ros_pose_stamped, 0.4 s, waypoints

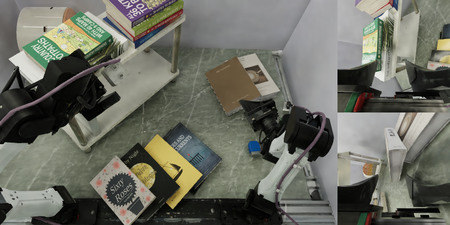R 381 -332 67, 95 28 -16, -2 -43 -90, 84. L 234 190 405, 86 -17 -48, -48 -61 -63, 85. Camera -180 6 957, 52 -4 -86, -1 -100 4
right_pose: {position: {x: 0.3806, y: -0.3317, z: 0.0667}, orientation: {x: -0.692, y: 0.318, z: -0.488, w: 0.426}}
right_gripper: {position: 0.0840}
left_pose: {position: {x: 0.2340, y: 0.1902, z: 0.4052}, orientation: {x: -0.755, y: 0.415, z: -0.485, w: 0.152}}
left_gripper: {position: 0.0852}

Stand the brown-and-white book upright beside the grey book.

right_pose: {position: {x: 0.3861, y: -0.3290, z: 0.0612}, orientation: {x: -0.688, y: 0.329, z: -0.486, w: 0.425}}
right_gripper: {position: 0.0843}
left_pose: {position: {x: 0.2338, y: 0.1904, z: 0.4037}, orientation: {x: -0.755, y: 0.416, z: -0.482, w: 0.154}}
left_gripper: {position: 0.0860}
